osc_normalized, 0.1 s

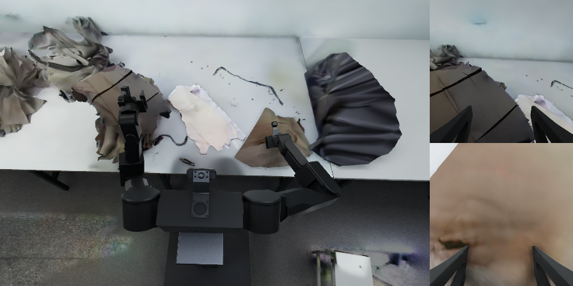R 483 -364 64, 42 8 -90, 19 -98 0, 65. L 500 316 437, 99 10 -14, 10 -100 1, 62. Camera -175 -47 1194, 50 1 -87, 2 -100 0

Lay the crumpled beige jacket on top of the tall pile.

[0.001, -0.002, -0.009, 0.000, 0.000, 0.000, -0.30, 0.000, 0.000, 0.000, 0.000, 0.000, 0.000, -0.27]
